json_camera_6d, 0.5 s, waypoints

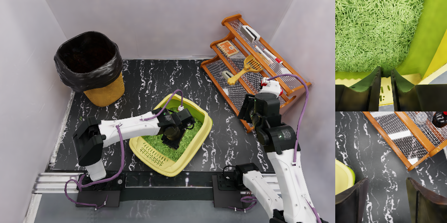R 322 -7 791, 19 -45 87, 97 19 -12, 55. L 27 150 893, 22 36 91, 86 36 -35, 15. Camera 956, -1 -50 -86
{"right": {"position": [0.322, -0.007, 0.791], "rotation": [0.114, -0.871, -0.478, 0.974, 0.192, -0.117], "gripper": 0.055}, "left": {"position": [0.027, 0.150, 0.893], "rotation": [0.455, -0.860, 0.232, 0.863, 0.361, -0.354], "gripper": 0.015}}

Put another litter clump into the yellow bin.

{"right": {"position": [0.322, -0.007, 0.791], "rotation": [0.114, -0.872, -0.476, 0.975, 0.191, -0.117], "gripper": 0.056}, "left": {"position": [-0.044, 0.010, 0.794], "rotation": [0.242, -0.868, -0.435, 0.892, 0.375, -0.251], "gripper": 0.009}}
